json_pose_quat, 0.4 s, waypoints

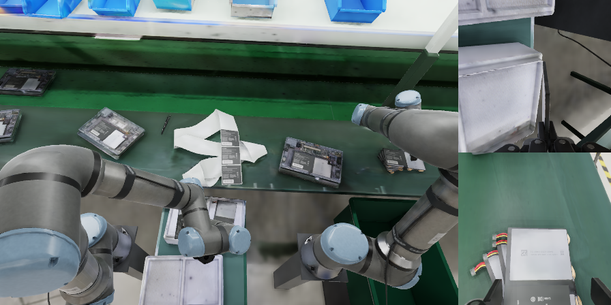R 427 -815 74, -17 -51 -84, -98 14 11, 87. L 92 111 15, 35 59 -73, -5 79 62, 5. Camera -193 -28 975, 54 0 -84, 4 -100 3
{"right": {"position": [0.427, -0.815, 0.074], "rotation": [0.242, 0.641, -0.714, 0.140], "gripper": 0.087}, "left": {"position": [0.092, 0.111, 0.015], "rotation": [0.173, 0.036, 0.929, 0.325], "gripper": 0.005}}

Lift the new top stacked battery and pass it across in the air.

{"right": {"position": [0.429, -0.824, 0.070], "rotation": [0.242, 0.641, -0.715, 0.141], "gripper": 0.088}, "left": {"position": [0.101, 0.120, -0.020], "rotation": [0.172, 0.034, 0.928, 0.329], "gripper": 0.000}}
